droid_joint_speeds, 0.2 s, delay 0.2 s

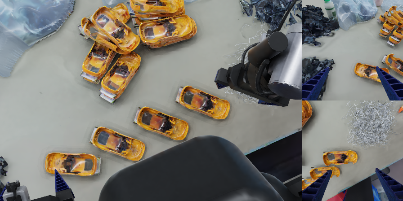R joints -6 -73 25 -127 -61 69 -3, 232 -280 127, 11 11 -99, -67 -73 -16, 99. L joints 49 19 -12 -140 10 27 93, 241 225 154, 80 -12 -59, -16 -99 -2, 103. Camera 127 -7 1180, 16 -7 -98, -41 -91 0

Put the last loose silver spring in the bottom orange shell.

done
